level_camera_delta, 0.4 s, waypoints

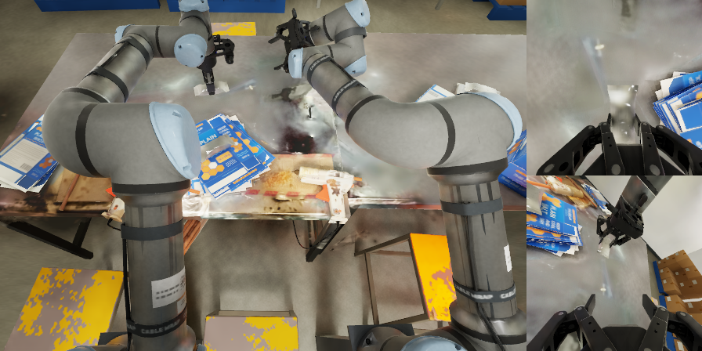R 38 564 823, -75 61 26, -23 -61 76, 88. L -187 656 767, -3 99 11, 24 11 -96, 43. Camera 744, 1 86 51, 100 -1 0

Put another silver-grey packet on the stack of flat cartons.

R500500500500500500500 L493471361500468500459
